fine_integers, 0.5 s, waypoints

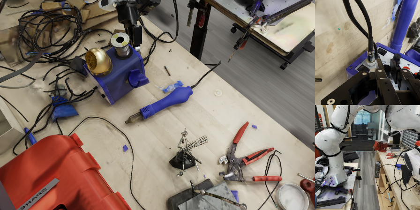R 630 2 70, 40 71 -58, 2 62 78, 17. Camera 901 413 653, -30 -34 -89, -74 67 -1
62990,229,7021,2795,24992,11990,1740

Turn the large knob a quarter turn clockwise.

62694,1262,6186,3420,24876,12789,3834
